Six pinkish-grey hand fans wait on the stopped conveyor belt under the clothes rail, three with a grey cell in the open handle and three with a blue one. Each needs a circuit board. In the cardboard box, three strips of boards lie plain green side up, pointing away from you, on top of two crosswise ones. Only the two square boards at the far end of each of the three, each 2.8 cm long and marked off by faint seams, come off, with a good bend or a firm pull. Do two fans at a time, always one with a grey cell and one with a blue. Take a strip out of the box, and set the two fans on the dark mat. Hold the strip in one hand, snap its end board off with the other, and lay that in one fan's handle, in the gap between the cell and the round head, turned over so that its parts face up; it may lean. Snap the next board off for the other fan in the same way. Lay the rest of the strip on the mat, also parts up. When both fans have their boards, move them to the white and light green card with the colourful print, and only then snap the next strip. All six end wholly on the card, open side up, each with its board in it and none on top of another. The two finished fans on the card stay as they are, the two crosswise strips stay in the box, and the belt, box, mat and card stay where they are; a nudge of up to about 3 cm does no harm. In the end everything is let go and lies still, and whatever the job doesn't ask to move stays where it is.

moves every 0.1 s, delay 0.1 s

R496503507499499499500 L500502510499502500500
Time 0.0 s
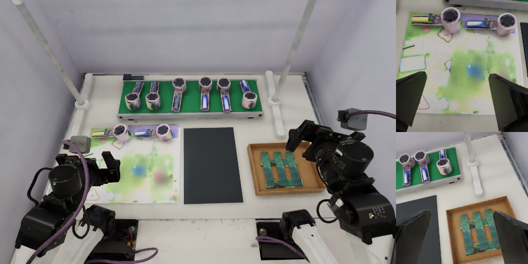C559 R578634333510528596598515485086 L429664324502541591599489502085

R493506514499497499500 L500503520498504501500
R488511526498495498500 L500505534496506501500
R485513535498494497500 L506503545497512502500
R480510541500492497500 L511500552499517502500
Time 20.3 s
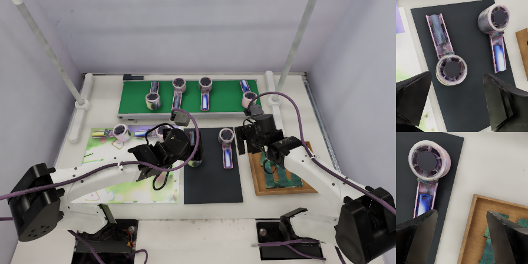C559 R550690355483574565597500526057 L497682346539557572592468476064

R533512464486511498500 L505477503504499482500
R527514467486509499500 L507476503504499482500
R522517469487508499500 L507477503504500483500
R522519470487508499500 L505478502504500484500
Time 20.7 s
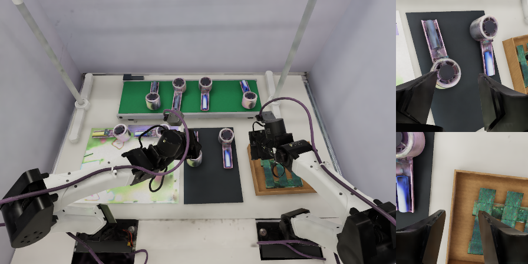C559 R559693348490581558599500516044 L497679347544550575587456478056

R521516472489508499500 L504479502504500485500
R516512476491506500500 L505479502504501487500
R513509480492505500500 L505480502503501488500
R511508482493505500500 L504483502503501490500
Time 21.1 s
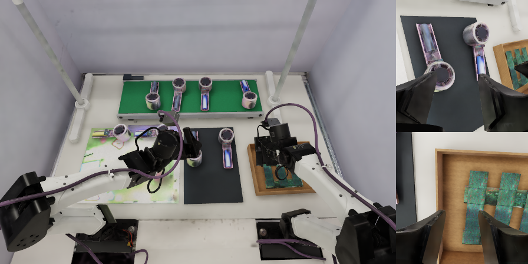C559 R565697343495585552600500509044 L497677347547543577583448478056

R509508483493504500500 L503484501503501491500
R509508483493504500500 L503485500503501491500
R509508483493504500500 L503484500502502491500
R509508483494504500500 L503484501502502491500
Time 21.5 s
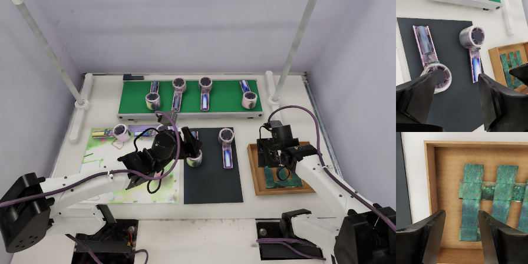C559 R567699341496587550600500507044 L498676347548541577581445479056

R506507484494503500500 L503484501502502493500
R504505486495502500500 L502486500502502494500
R503502488496502500500 L503488499502502495500
R503502489496502500500 L502488499502502495500
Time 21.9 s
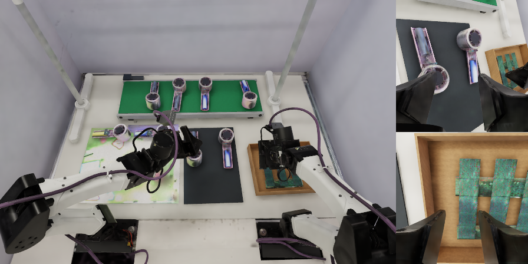C559 R568700340497588548600500505044 L498675348549539578579443479056

R503502489496502500500 L502488499502502496500
R503502489496502500500 L502489500502502496500
R502501490497502500500 L502493500501501498500
R502501493 L501497500
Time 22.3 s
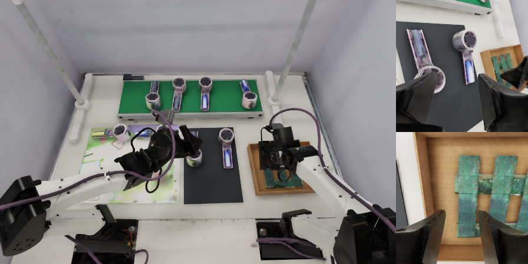C559 R568700338498589546600500505044 L498672348552536578576440477056

R501501496
R500502498
hold
hold
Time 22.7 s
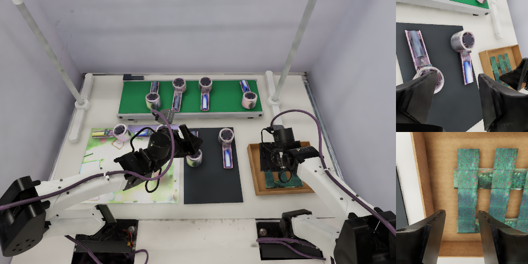C559 R569700337498589545600500504044 L498672348552536578576440477056

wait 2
R500503502496499500500
R501506503493499500500
R502509504488499500500
R503506507488498500500
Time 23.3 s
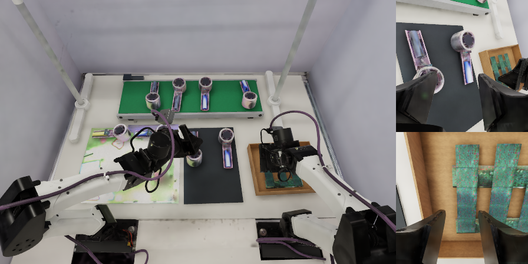C559 R569705335499593537600500502044 L498672348552536578576440477056

R501500512490497500500
R501499512491496500500
R500498509493496499500 L501499501
R501499507493496499500 L501498501
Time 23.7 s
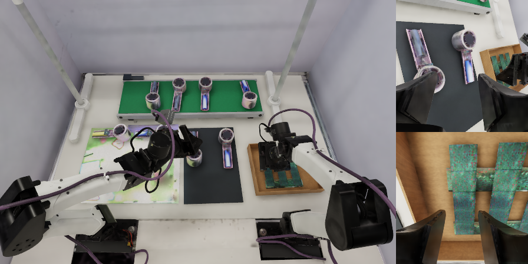C559 R570707337499596526600501501044 L498673347552537577577440477056

R502500506492496499500 L501498501
R502498507494496500500 L501498501
R501497507496497500500 L501498501
R500494505499497500500 L501498501
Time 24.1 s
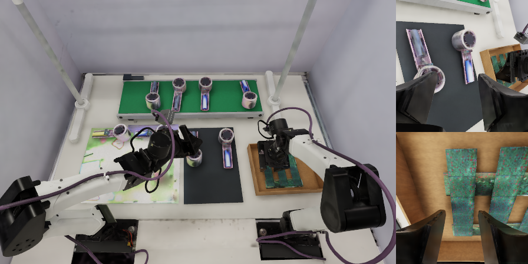C559 R571709337499598519600501502044 L498673347552537577577440477056

R500493506500497500500 L501498501
R500493506500497500500 L501498501
R499493507501497500500 L500499501
R500494506501497500500
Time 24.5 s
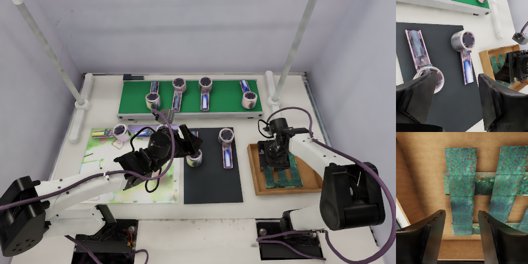C559 R570708338498598519600501503044 L498672348552536578576440477056

R500497503
hold
hold
hold
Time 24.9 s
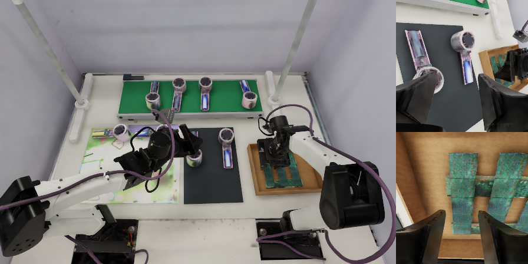C559 R570707339498598519600501505044 L498672348552536578576440477056

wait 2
R500502500
R500504500
R500507500
R500510500
R500513500
R500513500
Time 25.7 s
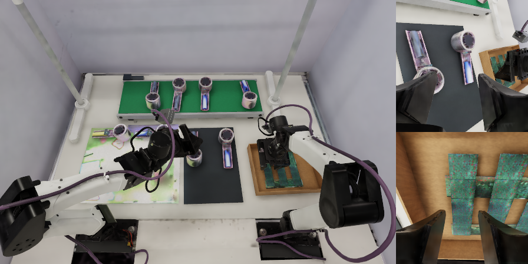C559 R570708339498598519600501505044 L498672348552536578577440477056

R500514498
R501513496
R501511494
R501509494
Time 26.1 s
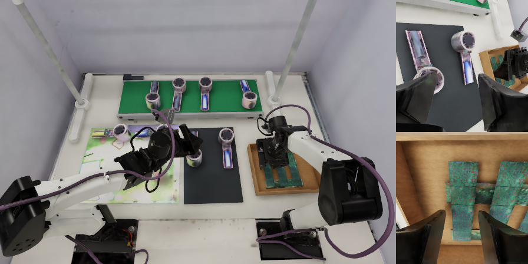C559 R570709340498598520600501505044 L498672348552536578577440477056

R501508494
R501508494
R501508494
R500507494
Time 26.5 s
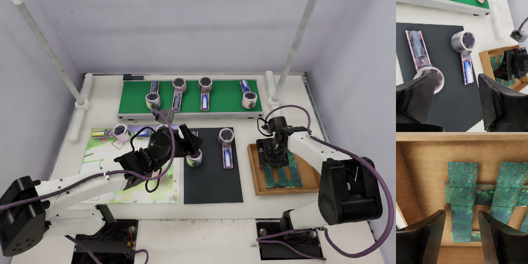C559 R570710340498598520600501505044 L498672348552536578577440477056

R500504497
hold
hold
hold
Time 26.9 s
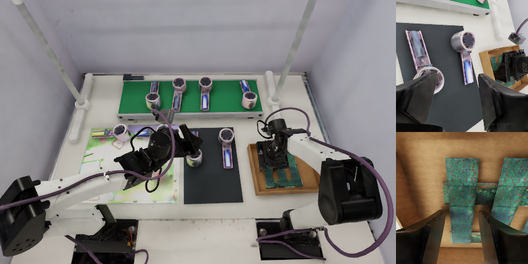C559 R571712339498598519600501505044 L498672348552536578577440477056

hold
hold
hold
R500500499500500500460
R500500499500500500460
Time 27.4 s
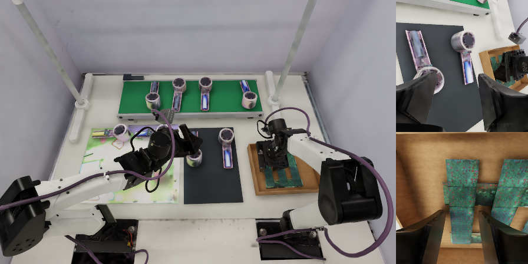C559 R570711339498598519600501505039 L498672348552536578577440477056

R500500499500500500468
R500500499500500500474
R500500499500500500474
R500500499500500500474
R500492499 L501500499500500497500
R500484499 L502500499499500495500
R496472500500501504490 L506500496497500488500
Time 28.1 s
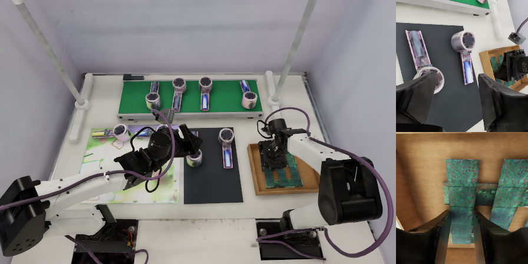C559 R571711339498598519600501505027 L498672348552536578576440477056

R492461502501501507490 L509501494495499482500
R483458509503503515490 L512503491494499476500
R476461511504504522490 L514502489493500472500
R470468509503505527490 L516499489493500469500
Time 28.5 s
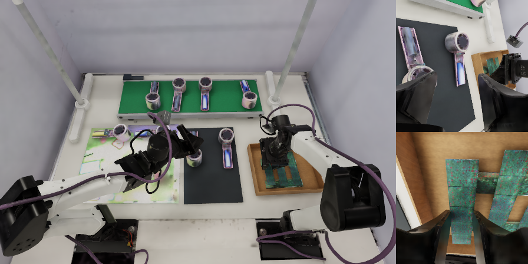C559 R569704339492598519600508504027 L499673347553532579569429483056

R466471507503505529490 L518494489493501468500
R463469510504505531490 L520491488493501466500
R461466513506505532490 L520489486493501466500
R461465515506506533490 L519489485493501465500
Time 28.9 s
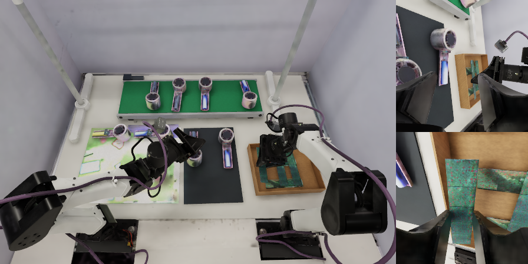C559 R561700339470593520595531499027 L502675346557524578549413491056

R461465516507506533490 L518488486494501465500
R461465515507506534490 L516486488495500466500
R461467513507505534490 L513485489495499467500
R462467511506505534490 L508482491497498472500
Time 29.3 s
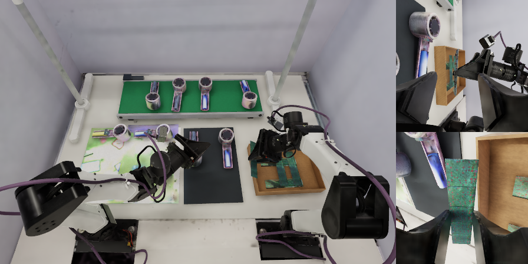C559 R552694342447581527583556494027 L508676342563515577524403499056

R462466513506505534490 L504481493498498477500
R463464514507505535490 L500483496500499484500
R463462515508504535490 L498488497500499489500
R463460515509504535490 L497494496500500494500
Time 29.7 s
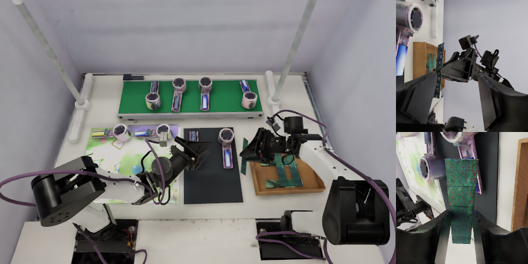C559 R543689343428560534560579489027 L510672342563504578504400502056

R464458516509504535490 L497499495500500497500
R463455515510503535490 L497501495
R466454515511502533490 L497502495
R474457514511501527490 L498502495
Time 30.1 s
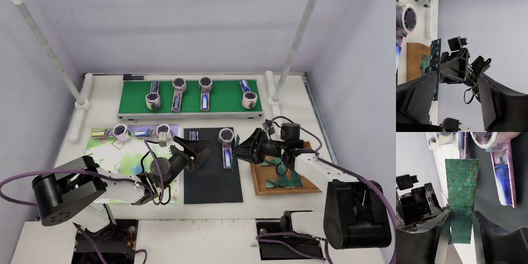C559 R535686345418540541538591487027 L510671342562503578502400502056

R478460514510501523490 L500500497
R482464512510501520490 L500499498
R483467509509500518490
R485471507508500515490
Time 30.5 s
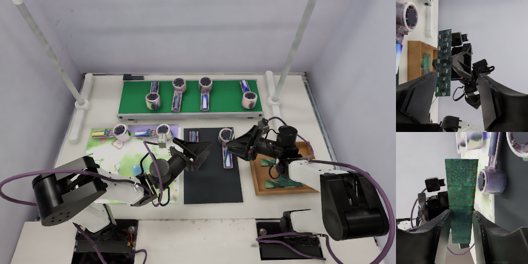C559 R528680348413520545517598490027 L510672341563502578501400502056

R488473507508501513490
R489475507509502512490
R490478507508503512490
R490480508507503511490
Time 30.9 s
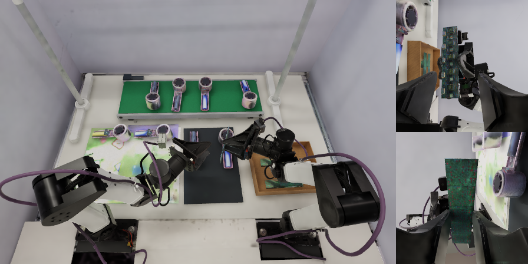C559 R525677348411510545507599492027 L510672341563502578501400502056

R493480508507503509490
R496481508508503506490
R498483507507503504490
R499487506506502503490
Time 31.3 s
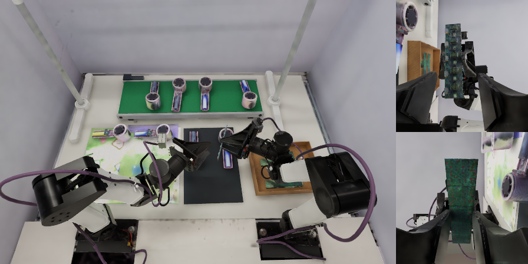C559 R524675349411504546501600493027 L510672341563502578501400502056

R499490505505502502490
R499491504505502502490
R499493504504501501490
R499495503
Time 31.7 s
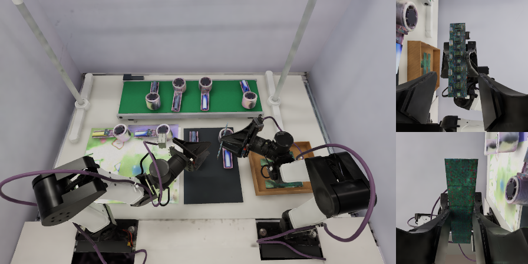C559 R523672349412501547500600497027 L510672341563502578501400502056

R499497503
R499498503
R499498502
R500498502
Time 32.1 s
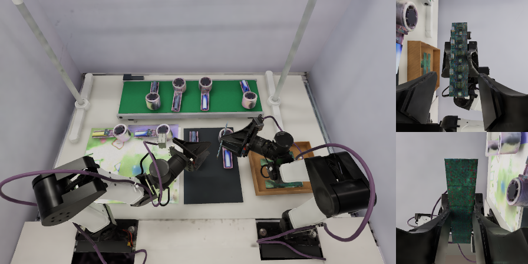C559 R523672350412501547499600497027 L510672341563502578501400502056

R500497502
R500497502
R500498502
hold
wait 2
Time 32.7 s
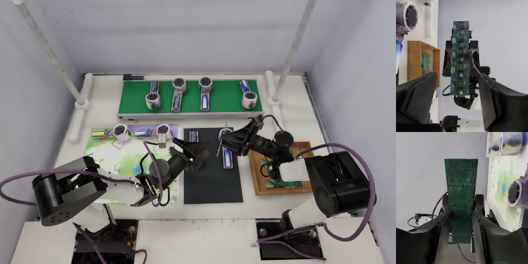C559 R523672350412500547499600498027 L510672341563502578501400502056

hold
L506500499
L512499498498500500500
L517499497
L520498498
L520496501
L518497503499498499500
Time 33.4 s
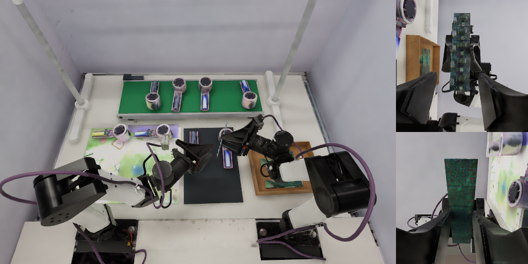C559 R523672350412500547499600498027 L513671338564503577501400503056

L515499503
L513498504
L513498504
L514498503
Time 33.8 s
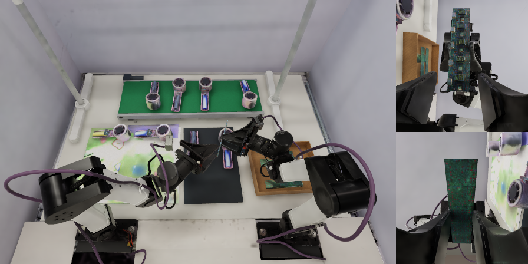C559 R523672350412500547499600498027 L515672338564504577501400504056

L514498503
L512498503
L509497504
L507498504
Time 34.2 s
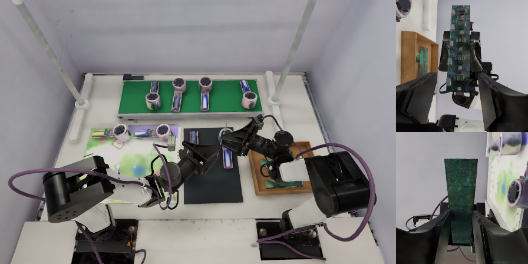C559 R523672350412501547499600498027 L517672338564504577501400504056

L507498504
L507498503
L507498503
L506498503
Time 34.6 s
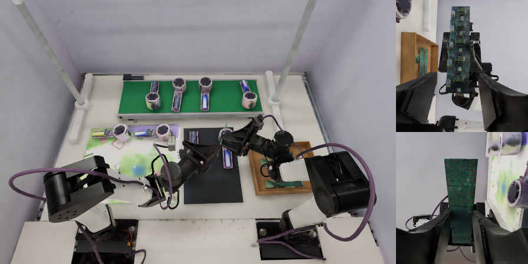C559 R523672350412501547499600498027 L518671338563503577501400504056

L504499502
hold
hold
hold
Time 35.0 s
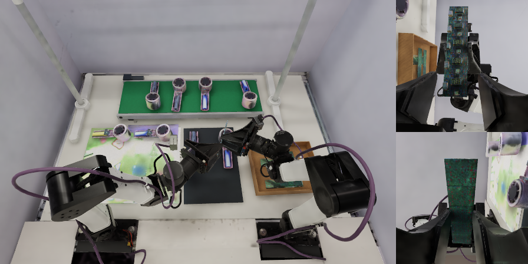C559 R523672350412501547499600498027 L519671339563503578501400504056

hold
hold
L500500499499500500460
L500500499499500500460
L500500500499500500460
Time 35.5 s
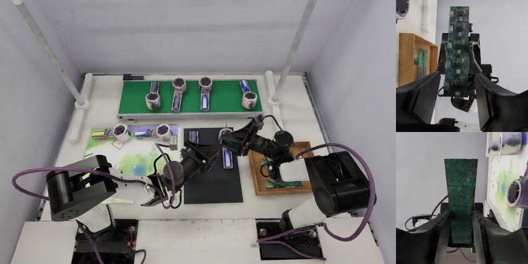C559 R523672350412501547499600497027 L519672338562504578501400504028

L500498500500500499473
L500498500500500500473
L500498500500500500473
R500499500501500500528
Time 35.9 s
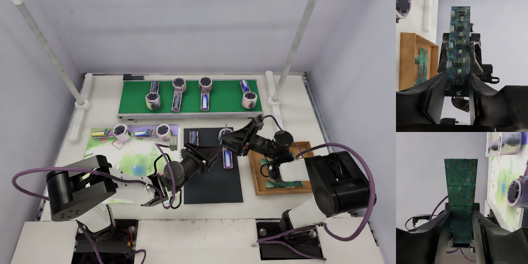C559 R523672350412501547499600497027 L519672338562504578501400505028

R500499500501500500528
R500499500501500500526
L499496500
L500495500
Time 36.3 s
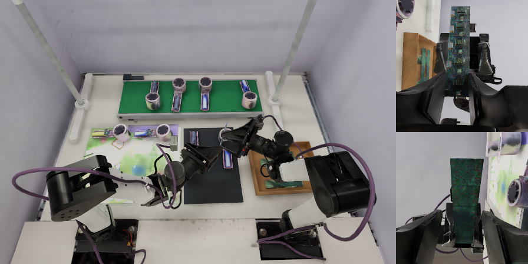C559 R523672350412501547499600497054 L519673338562506578503400506028

L500494500
L500494500
R506499498 L500495500
R513499497 L500496500
R521500494500500496500 L499499499502500503490
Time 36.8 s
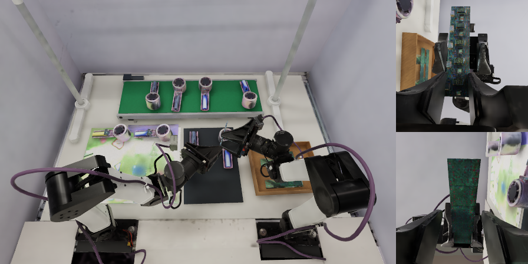C559 R524672350412501547499600497054 L519672338562506578502400505028

R527501492499501492500 L498502498503500507490
R521502489498500484500 L497506496506499515490
R513507488495499478500 L496512494507498522490
R504513491491499473500 L495519494509497529490
